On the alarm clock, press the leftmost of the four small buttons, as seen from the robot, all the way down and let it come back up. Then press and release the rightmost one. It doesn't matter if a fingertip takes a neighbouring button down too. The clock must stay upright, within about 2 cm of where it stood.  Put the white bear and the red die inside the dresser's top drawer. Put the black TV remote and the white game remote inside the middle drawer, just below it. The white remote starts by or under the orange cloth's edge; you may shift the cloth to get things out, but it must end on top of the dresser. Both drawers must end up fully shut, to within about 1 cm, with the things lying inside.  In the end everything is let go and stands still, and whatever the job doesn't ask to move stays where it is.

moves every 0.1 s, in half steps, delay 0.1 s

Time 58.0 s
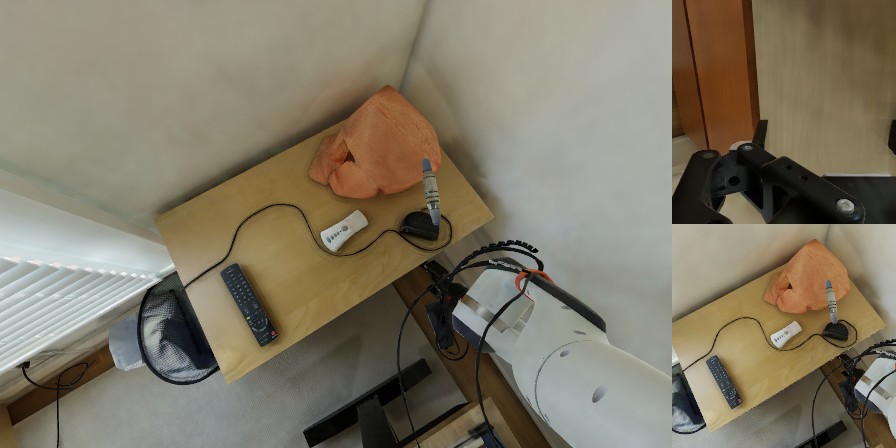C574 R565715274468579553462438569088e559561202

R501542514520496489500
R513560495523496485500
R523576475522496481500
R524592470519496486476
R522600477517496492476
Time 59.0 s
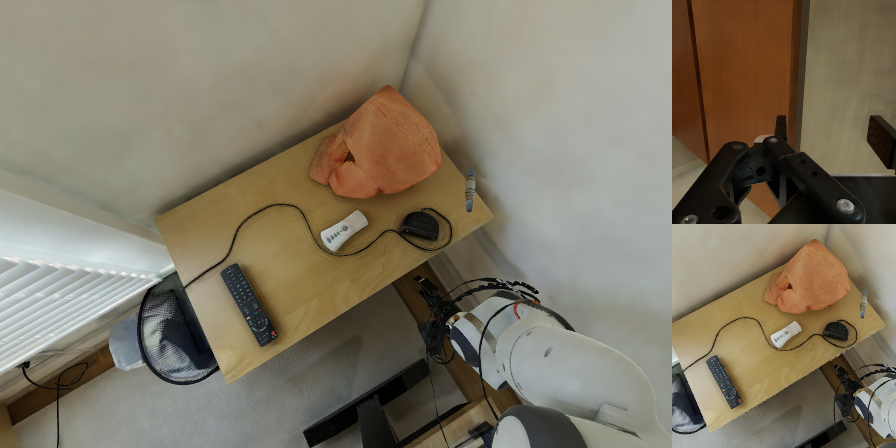C574 R566737268467568565463427557064e564580209

R506610525519496512500
R507594521517496513500
R505582521517496511500
R502568520514496509500
R499558523512496508500
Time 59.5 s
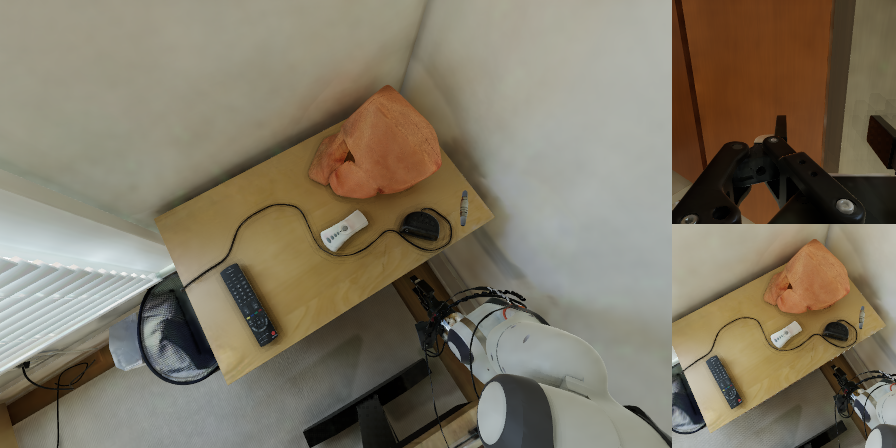C574 R566752271461559571470419550064e570598211

R496550519510496508500
R496542517510496506500
R497538515508496507500
R497534513507496505500
R497532513507496505500
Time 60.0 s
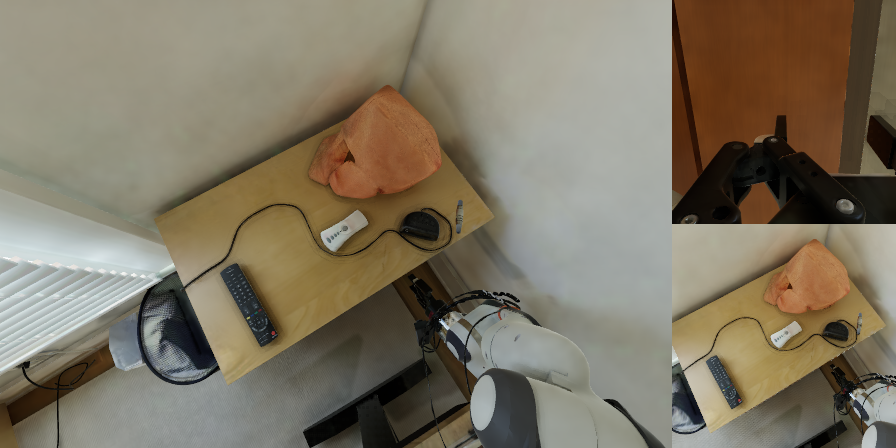C574 R566758273458553574474415546064e572607210

R493530516507498503500
R495526513
R494522510
R497518507
R499516504
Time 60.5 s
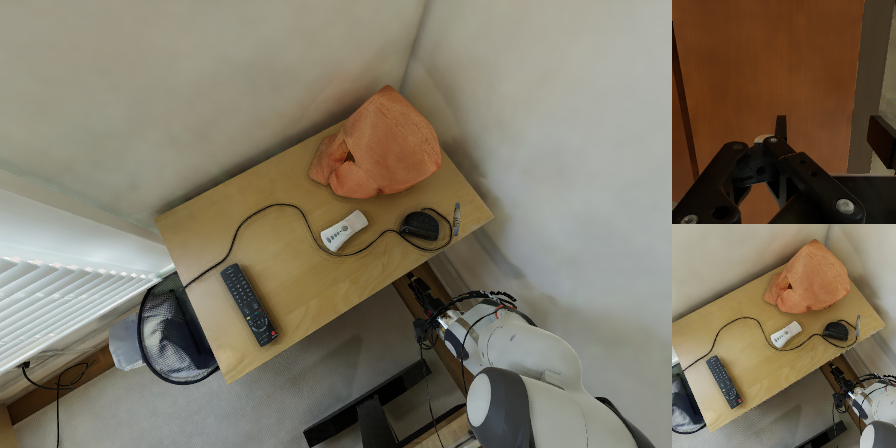C574 R565760274457551574475414544064e572611210

R501514504
R501514504
R500514502
R500512500
R500508500
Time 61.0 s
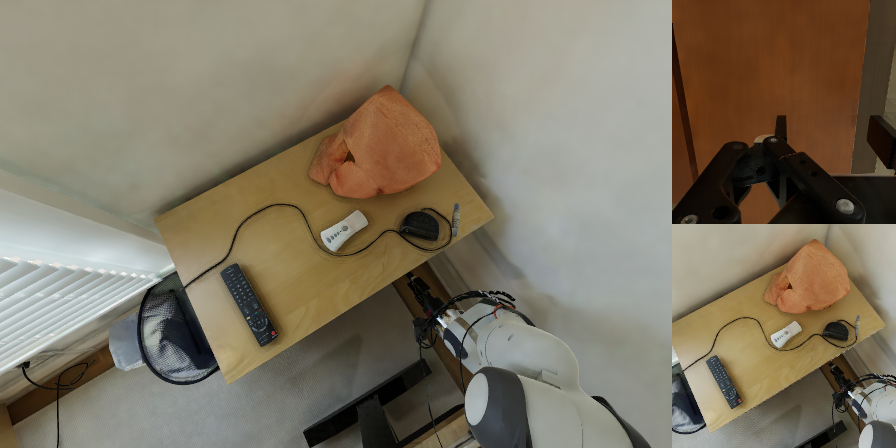C574 R565762275457550575475413543064e572613210

hold
hold
R502496500
R500496498
R500496498
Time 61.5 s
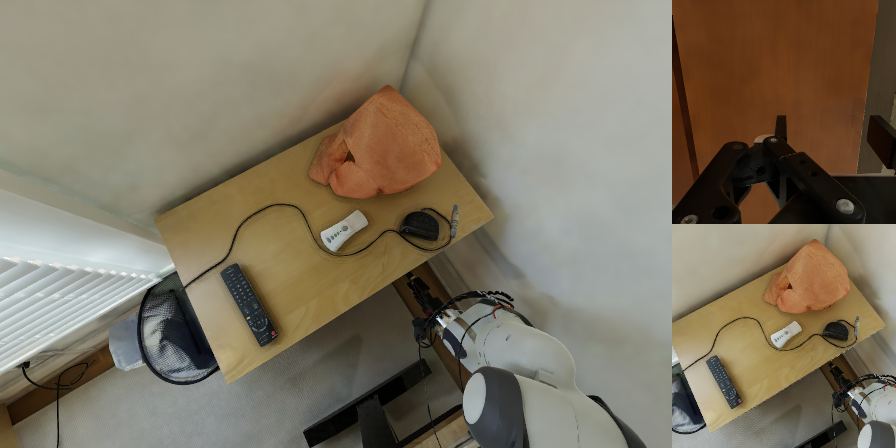C574 R565763275456550575475413543064e572614209

R500496498
R500496498
R500496498
R500496498
R500496498
R498496498
R498496498
R498496498
R498496498
R498496498
R498496498
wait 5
